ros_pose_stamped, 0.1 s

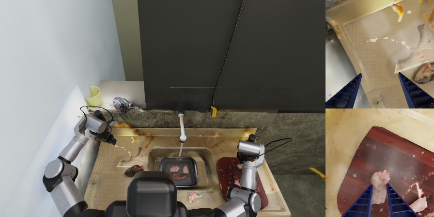R 386 -614 83, 14 -30 -94, -92 -40 -1, 27. L 503 291 169, 23 -7 -97, -33 -94 -1, 76. Camera -91 -46 1123, 69 -2 -72, -1 -100 2
right_pose: {position: {x: 0.3865, y: -0.6137, z: 0.0831}, orientation: {x: 0.825, y: -0.539, z: 0.145, w: 0.090}}
right_gripper: {position: 0.0267}
left_pose: {position: {x: 0.5026, y: 0.2908, z: 0.1690}, orientation: {x: 0.979, y: -0.166, z: 0.119, w: 0.017}}
left_gripper: {position: 0.0759}

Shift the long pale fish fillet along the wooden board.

right_pose: {position: {x: 0.3489, y: -0.6350, z: 0.0787}, orientation: {x: 0.767, y: -0.617, z: 0.136, w: 0.109}}
right_gripper: {position: 0.0238}
left_pose: {position: {x: 0.5025, y: 0.2904, z: 0.1690}, orientation: {x: 0.979, y: -0.167, z: 0.119, w: 0.017}}
left_gripper: {position: 0.0757}
